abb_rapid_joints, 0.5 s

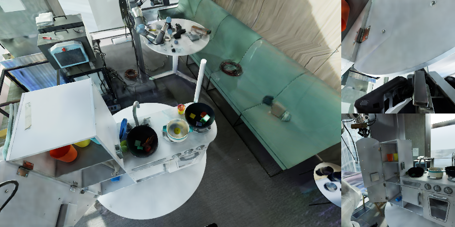R joints -51 -16 80 -73 18 108 -5, 477 441 872, 47 35 -81, -60 80 -1, 1. Camera 298 -18 1284, 53 -19 -82, -33 -94 0
MoveAbsJ [-51.5,-15.8,79.9,-72.6,17.9,107.5,-5.0], vmax, fine, tool0;
g_MoveTo 0.7;

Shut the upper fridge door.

MoveAbsJ [-29.2,-27.4,48.2,-89.1,24.7,107.2,-7.8], vmax, fine, tool0;
g_MoveTo 0.4;
